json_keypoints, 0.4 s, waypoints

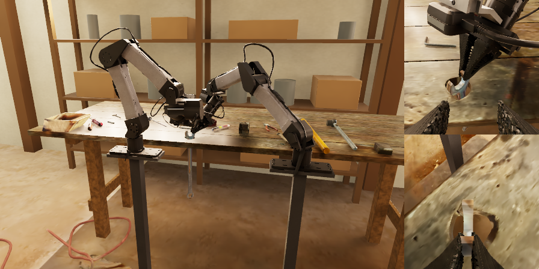R 247 137 32, -49 51 -71, 73 68 -2, 9. L 149 131 105, 89 -5 -44, -6 -100 -2, 44. Camera -982 -178 435, 93 21 -32, 22 -98 0
{"right": {"points": [305.5, 76.7, 117.1, 236.3, 127.6, 32.1, 257.6, 147.4, 31.6]}, "left": {"points": [41.8, 137.1, 158.2, 147.1, 98.9, 104.5, 151.2, 163.2, 105.5]}}

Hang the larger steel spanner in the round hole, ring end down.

{"right": {"points": [309.8, 78.1, 103.5, 244.7, 132.8, 18.2, 259.4, 146.4, 18.1]}, "left": {"points": [41.9, 137.2, 158.2, 147.2, 98.5, 104.4, 151.3, 163.8, 105.4]}}
